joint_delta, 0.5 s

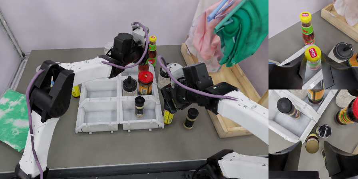R joints 23 59 41 -27 -6 -8, 258 -180 137, 59 38 -71, 55 -84 0, 57. L joints -39 126 98 13 0 0, 507 -99 175, 75 -60 -26, -62 -78 0, 32. Camera -197 -7 765, 64 -4 -76, -6 -100 0

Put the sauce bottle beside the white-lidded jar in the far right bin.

R501500500500500500458 L500498496513495498540
